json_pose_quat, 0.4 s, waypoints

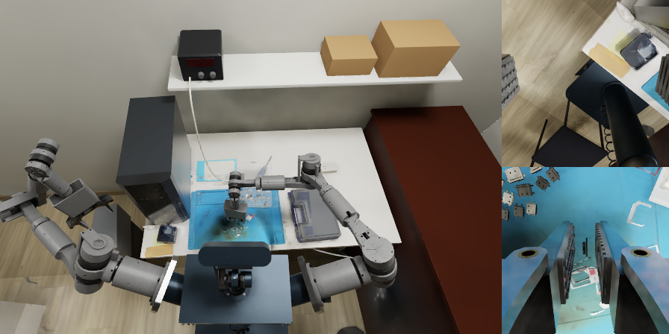R 302 24 2, 0 0 -100, -18 -98 0, 14. L 199 502 325, -4 -3 -100, 68 -73 0, 81. Camera -134 -25 1243, 51 -1 -86, 0 -100 2
{"right": {"position": [0.302, 0.024, 0.002], "rotation": [0.001, 0.996, -0.090, 0.001], "gripper": 0.014}, "left": {"position": [0.199, 0.502, 0.325], "rotation": [0.008, 0.930, 0.367, -0.023], "gripper": 0.081}}

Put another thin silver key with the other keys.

{"right": {"position": [0.301, 0.026, 0.001], "rotation": [-0.002, 0.996, -0.091, 0.001], "gripper": 0.000}}
